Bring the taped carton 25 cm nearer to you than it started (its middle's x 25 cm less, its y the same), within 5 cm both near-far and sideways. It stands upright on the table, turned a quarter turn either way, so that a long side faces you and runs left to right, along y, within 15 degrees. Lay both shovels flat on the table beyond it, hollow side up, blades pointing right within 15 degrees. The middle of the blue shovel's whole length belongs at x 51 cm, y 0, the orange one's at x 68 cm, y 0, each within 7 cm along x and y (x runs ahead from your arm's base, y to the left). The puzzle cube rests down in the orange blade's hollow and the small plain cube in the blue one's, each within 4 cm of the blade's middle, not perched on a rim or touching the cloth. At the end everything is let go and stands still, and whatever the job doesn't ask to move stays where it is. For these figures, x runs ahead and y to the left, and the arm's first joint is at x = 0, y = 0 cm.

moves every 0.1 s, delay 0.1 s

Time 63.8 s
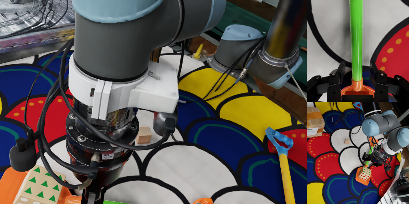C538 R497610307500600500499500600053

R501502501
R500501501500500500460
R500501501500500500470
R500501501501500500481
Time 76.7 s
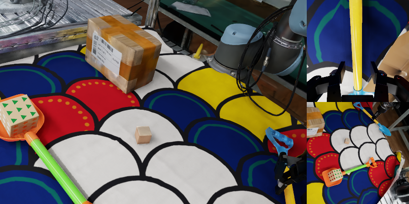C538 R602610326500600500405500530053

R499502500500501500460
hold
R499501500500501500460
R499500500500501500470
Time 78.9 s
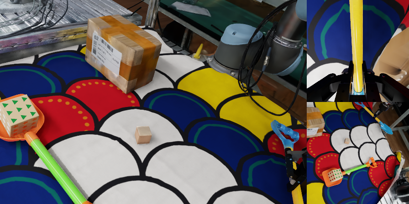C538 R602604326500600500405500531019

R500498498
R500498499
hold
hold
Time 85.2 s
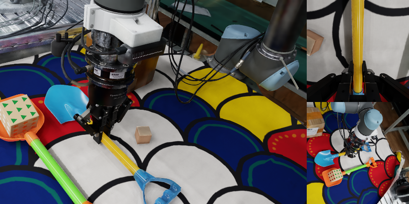C538 R495609348500600499570500572019

R502503501500500500525
R501501500500500500509
hold
hold
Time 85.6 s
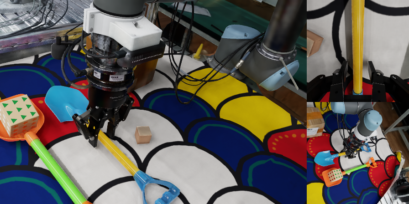C538 R495610348500600500570500572044

hold
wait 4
R500494500500500500517
R500488500500500500517
R500482500500500500517
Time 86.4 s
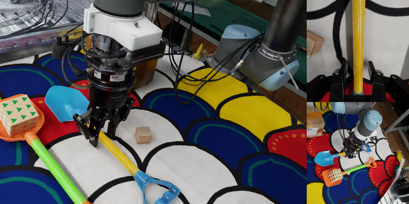C538 R495610348501600500570500572044

R499478499500500500517
R499476499500500500511
R499475499
R499479499
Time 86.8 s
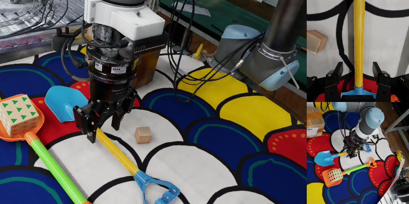C538 R495605348501600500570499572061

R499485500
R499491500
R499495500
R498497500
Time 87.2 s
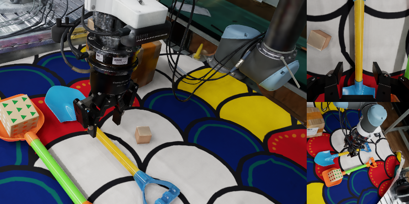C538 R495602348501600500570499572061

R498498499
R498499499
hold
hold
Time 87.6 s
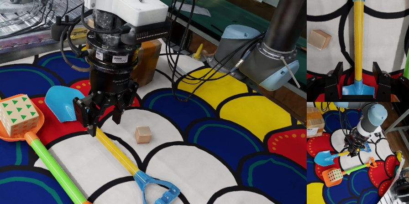C538 R495601348501600500570499572061

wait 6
R504499501500502500500
R512498503500507500500
R525497506500515500500
R539496509500523501500
R550496512500529501500
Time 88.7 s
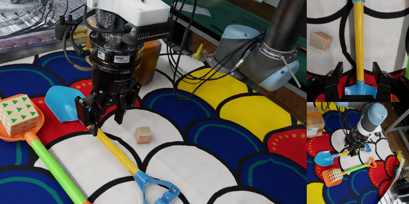C538 R497601349501600500573499568061

R556497515500534500500
R557498516500534500500
R552499516500532500500
R542500512500525500500
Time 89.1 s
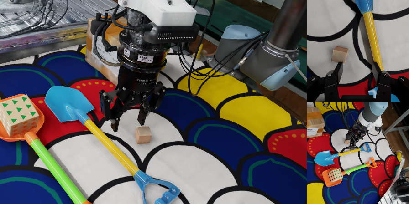C538 R509600352500600500588500547061

R529500508500517500500
R518500505500510500500
R510500503500505500500
R505500501
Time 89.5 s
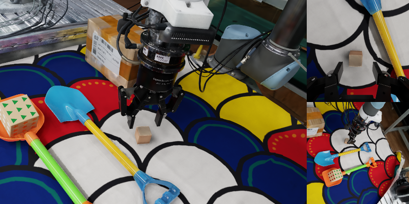C538 R517600354500600500595500531061

R503500500
hold
hold
hold
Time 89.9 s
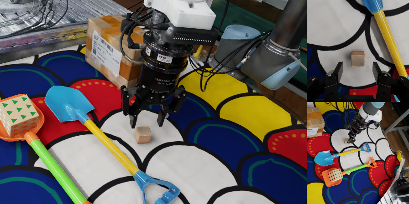C538 R518600355500600500596500529061

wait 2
R499506500
R499512500
R500518500
R500522501
R500524501
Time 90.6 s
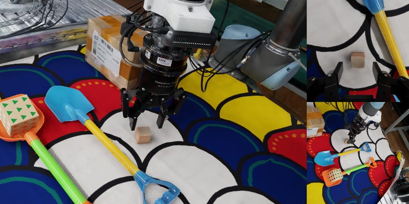C538 R518602354500600500595500530061

R500520501
R500518501
R500516501
R500512501500500500460
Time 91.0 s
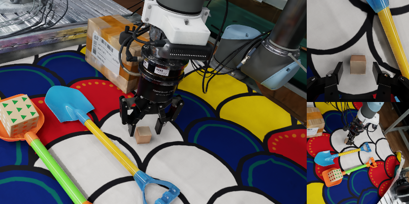C538 R518607354500600500595500530061

R500508501500500500460
R500505500500500500460
R500503500
R500502500500501500460
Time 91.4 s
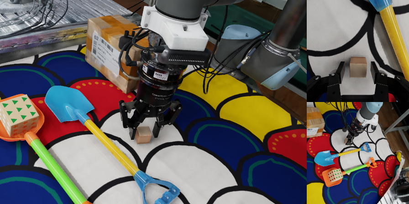C538 R518609355500600500595500530046

R500502501500501500462
R500502501500501500469
R500501501500500500469
R500501501500500499469
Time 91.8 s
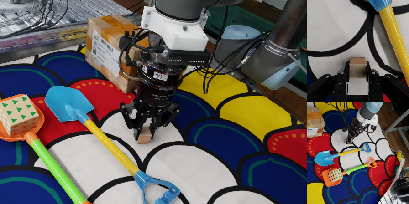C538 R518609354500600500596500530031

hold
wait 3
R500495501
R500489501
R500483501
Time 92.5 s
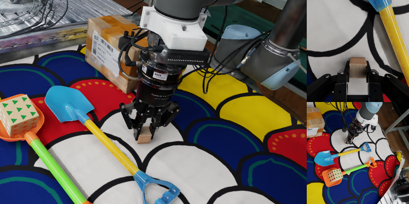C538 R518609354500600499595500530031

R499478500
R498475500
R499474500
R499473500
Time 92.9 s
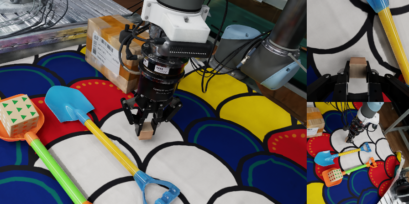C538 R518605355501600500595499530031

R499476500
R499482500
R499488500
R499492500
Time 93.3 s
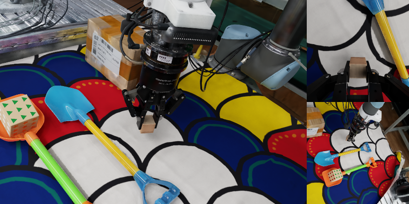C538 R518600355501600500595499530031

R499495500
R499497499
R499498499
hold
